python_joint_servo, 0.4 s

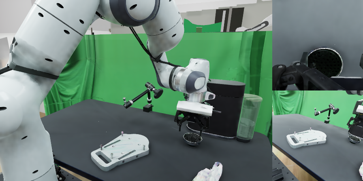R joints -42 36 19 -108 -14 141 -25, 580 -251 83, 1 3 -100, -15 99 3, 84. Camera -171 -431 505, 81 51 -28, 54 -84 0
arm.servo_j([-0.736, 0.625, 0.335, -1.879, -0.242, 2.456, -0.432])
arm.gripper.move(0.084)

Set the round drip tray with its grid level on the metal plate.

arm.servo_j([-0.721, 0.676, 0.315, -1.799, -0.273, 2.428, -0.442])
arm.gripper.move(0.083)
